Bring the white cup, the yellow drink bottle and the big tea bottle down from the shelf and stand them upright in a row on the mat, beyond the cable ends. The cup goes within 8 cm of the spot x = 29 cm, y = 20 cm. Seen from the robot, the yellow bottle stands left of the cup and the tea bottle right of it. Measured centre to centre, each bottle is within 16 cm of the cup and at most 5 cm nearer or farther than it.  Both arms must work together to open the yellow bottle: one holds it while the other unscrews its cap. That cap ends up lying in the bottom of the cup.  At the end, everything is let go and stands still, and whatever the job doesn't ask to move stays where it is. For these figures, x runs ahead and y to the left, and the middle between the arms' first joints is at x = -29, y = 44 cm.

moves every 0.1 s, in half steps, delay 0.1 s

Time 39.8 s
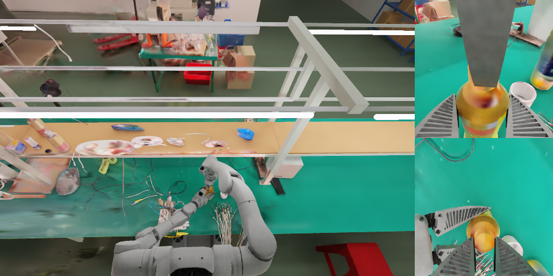C552 R509844400501600500562499578031e539710343 L509863403546557568583500444078e424756302

R498498504502488501494
R498496504502476501504
R498496504499462502500
R498494504499452502500
R496494503500440500500
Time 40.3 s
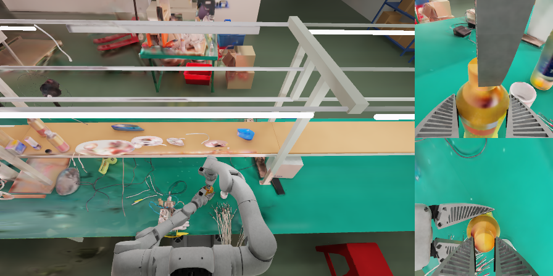C552 R509844400501600500545499589031e540707344 L509863403546557568583499444078e424756302

R496494503500432500500
R495494502499426502500e519482506
R495494502499424502500e523490503
R497496501499430502500
R496496498499430502500
